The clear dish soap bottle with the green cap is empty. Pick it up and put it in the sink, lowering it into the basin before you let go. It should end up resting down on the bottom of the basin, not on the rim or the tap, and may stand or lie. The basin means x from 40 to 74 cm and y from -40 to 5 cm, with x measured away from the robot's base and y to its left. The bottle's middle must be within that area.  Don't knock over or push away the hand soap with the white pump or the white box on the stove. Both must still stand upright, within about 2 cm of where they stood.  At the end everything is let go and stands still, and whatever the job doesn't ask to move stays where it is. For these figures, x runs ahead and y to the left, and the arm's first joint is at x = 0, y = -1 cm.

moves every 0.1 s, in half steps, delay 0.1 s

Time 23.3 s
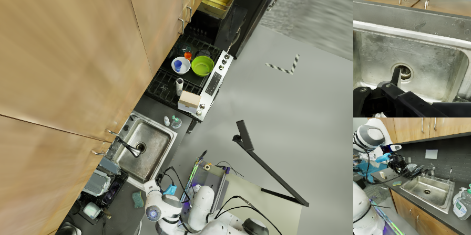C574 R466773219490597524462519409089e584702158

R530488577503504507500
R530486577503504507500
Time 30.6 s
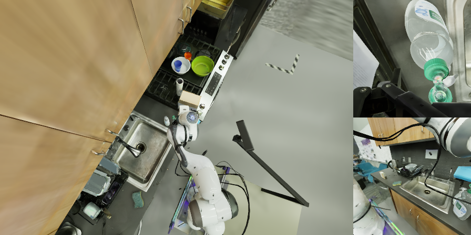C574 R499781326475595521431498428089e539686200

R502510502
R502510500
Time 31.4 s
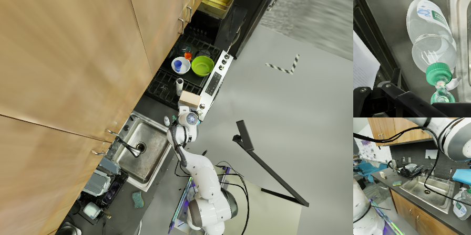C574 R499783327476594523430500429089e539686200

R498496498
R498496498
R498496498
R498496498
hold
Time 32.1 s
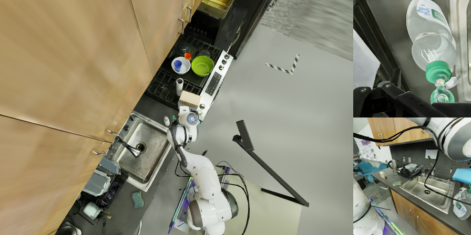C574 R499782327475594524430499429089e539686200

hold
hold
R500502498500500500460
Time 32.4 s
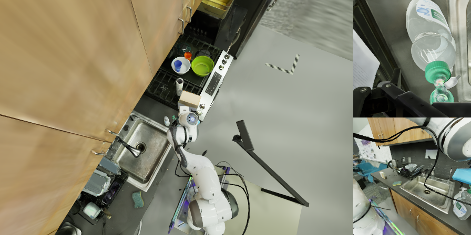C574 R499782326475594524430499429089e539686200

R500500498500500500460
R500500500500500500460
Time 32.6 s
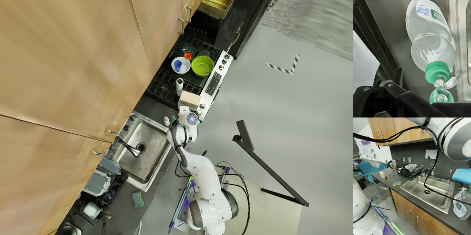C574 R499782326475594523430499429075e539686199

R500500500500500500460
R500500500500500500460
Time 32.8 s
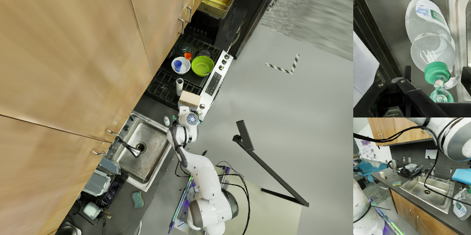C574 R499782326475594523430499429055e539686199

R500500500500500500460
R500500500500500500460
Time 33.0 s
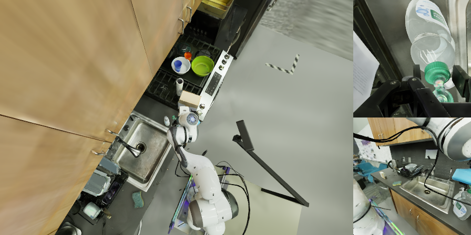C574 R499782326475594523430499428035e539686199

R500500500500500500465
R502500500500500500469
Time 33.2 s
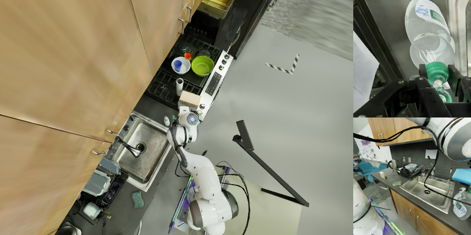C574 R499782326475594523430499428031e539686199

R502500500500500500469
R502500500500500500469
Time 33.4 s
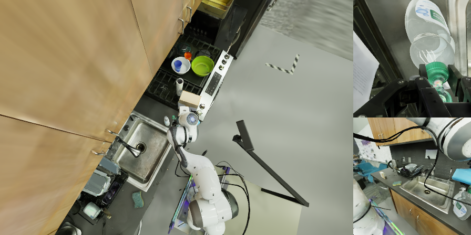C574 R499782326475594523430499428031e540686199

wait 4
R505482497
R507464495
R505442483
R503426472
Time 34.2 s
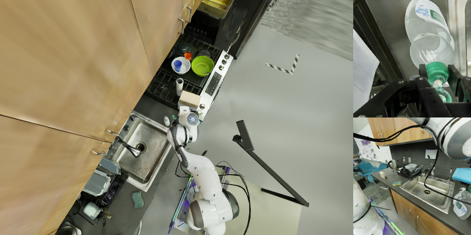C574 R499780326474593524431499428031e541686198

R505438474
R505456483499504496490
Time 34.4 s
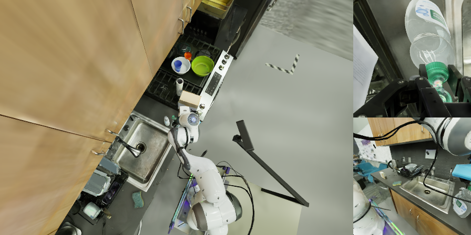C574 R498774324473593524432499427031e545686196

R508478491497506495490
R509494496497506493490
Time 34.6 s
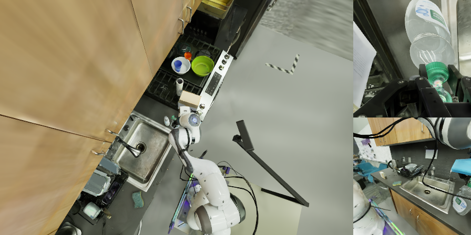C574 R498772323472593524432498427031e547686195

R509502498497506493490
R508502500497506493490
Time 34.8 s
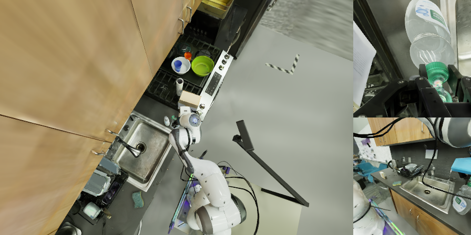C574 R498772323472593524432499427031e547686194

R508502500497506493490
R506500501499504496490
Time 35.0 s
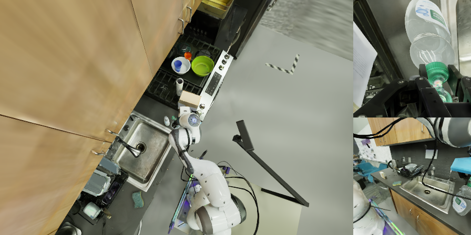C574 R499772322474594524431499428031e547686194

R504498503
R501498504
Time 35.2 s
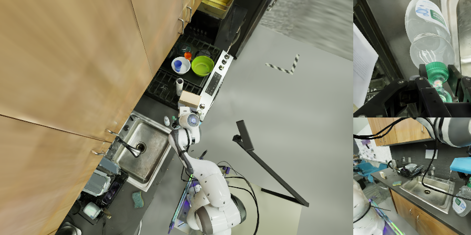C574 R499772322475594524430500428031e547685194

R501498504
R501498504
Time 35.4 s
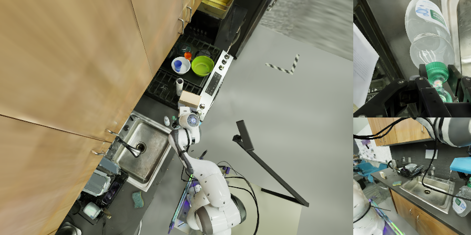C574 R499772322475594524430500429031e547685194

R499498504
R499498504
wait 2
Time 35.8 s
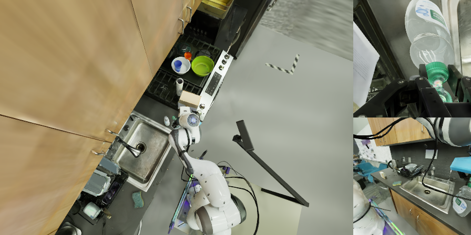C574 R499772323475594524430500429031e547685194

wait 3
R486486479
R472468456
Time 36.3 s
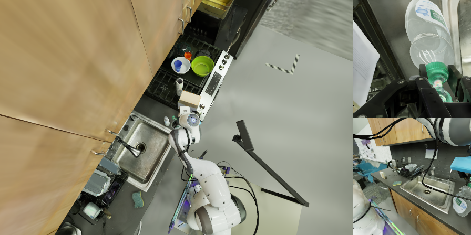C574 R499772322476594524430500429031e547685194

R455466435
R446468419
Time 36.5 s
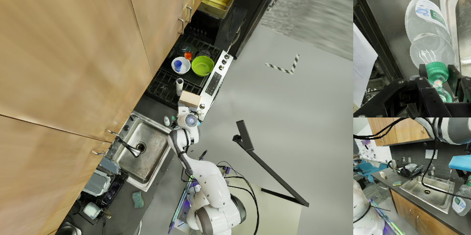C574 R496769320478595524430501429031e548685193

R444478408
R462490422499500506490
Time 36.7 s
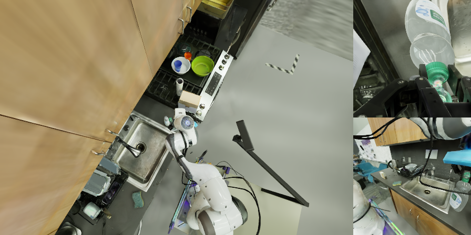C574 R491767315478595524430501429031e550685190

R462498420499500506490
R459502417
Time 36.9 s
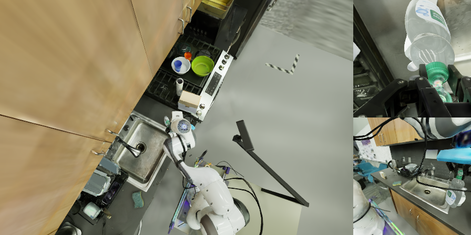C574 R488766311477595523430501429031e552685188

R450504409
R458504423
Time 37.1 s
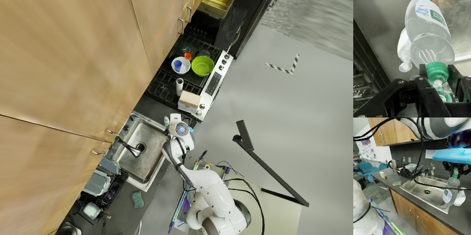C574 R484767306477595523430500429031e553685186

R455514426
R454526430
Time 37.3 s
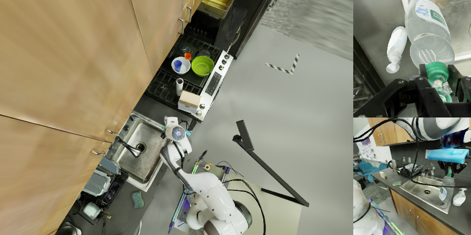C574 R480767301477595522430500428031e554686185

R444536428503500505490
R456532445505500505490
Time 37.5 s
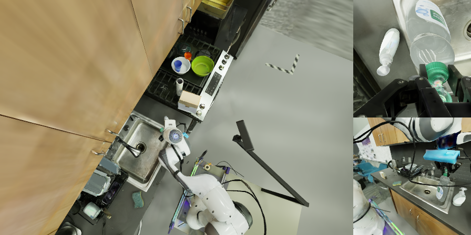C574 R476769297478595521430500429031e554685184

R455546457505500505490
R457558467505500507490
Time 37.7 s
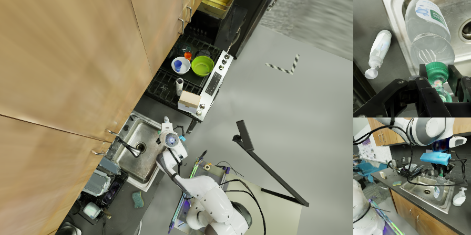C574 R473772293478595522430500428031e554685183

R453574471505500507490
R459564478503500505490
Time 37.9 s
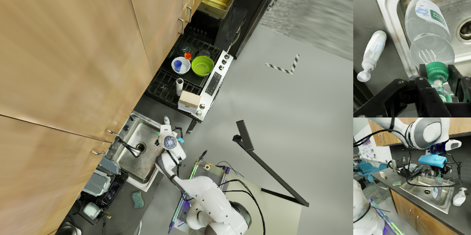C574 R470776292477595522430500428031e553685184

R458572484
R456576494
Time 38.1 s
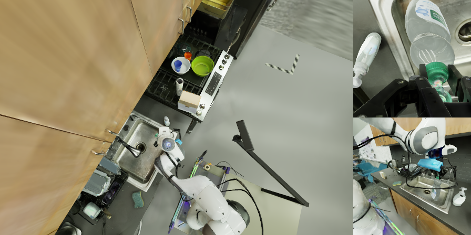C574 R468781291478595522430501428031e550685185

R454586497503502507490
R462574497501502506490
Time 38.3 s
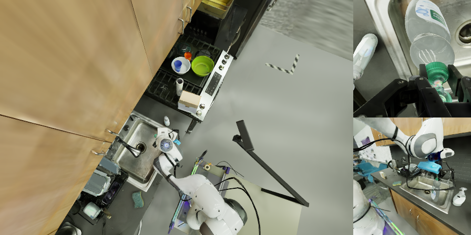C574 R465786291478595523431502428031e547685187

R464578497501502506490
R464580499500502508490
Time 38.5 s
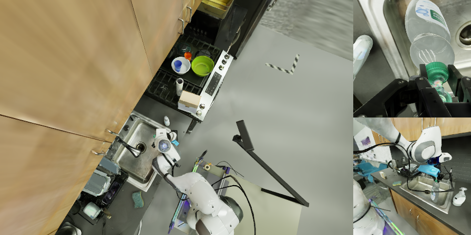C574 R463792291479595523431502428031e543685190

R464584499500502508490
R472568499500500508490
